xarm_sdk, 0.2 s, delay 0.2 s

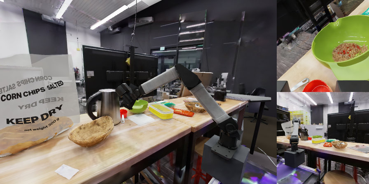R 525 242 95, 81 -51 -30, -59 -67 -46, 18. Camera -103 616 327, 78 -60 -17, -60 -80 3
arm.set_servo_cartesian([525.2, 241.6, 95.1, -122.9, -57.0, -93.8])
arm.set_gripper_position(205)

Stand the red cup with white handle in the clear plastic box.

arm.set_servo_cartesian([539.0, 228.0, 55.9, -128.8, -58.4, -87.0])
arm.set_gripper_position(229)
